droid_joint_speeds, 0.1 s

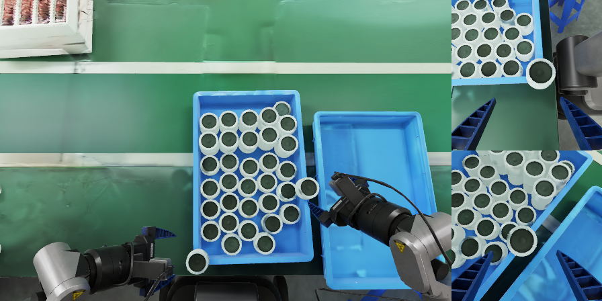R joints -1 -51 -8 -120 114 -77 67, 363 -283 174, 41 35 -84, 66 -75 1, 96. L joints 10 54 -2 -139 -102 -77 -35, 199 142 173, 3 -61 -79, -100 -1 -3, 96. Camera 294 6 978, 23 -2 -97, -1 -100 2

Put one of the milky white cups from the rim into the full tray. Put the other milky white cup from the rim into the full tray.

[-0.11, -0.07, 0.12, 0.04, -0.04, -0.11, -0.02, 0.07, -0.50, 0.03, -0.54, 0.01, -0.10, -0.18, -0.06, 0.09]
